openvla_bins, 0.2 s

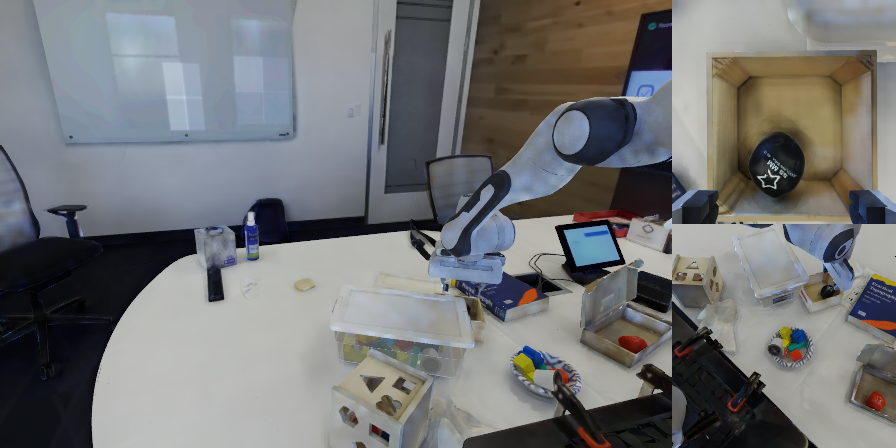R 366 190 1110, -2 94 35, -98 -9 19, 74. Camera 660, 2 -94 -35

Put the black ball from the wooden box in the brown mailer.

129 140 137 128 127 128 225
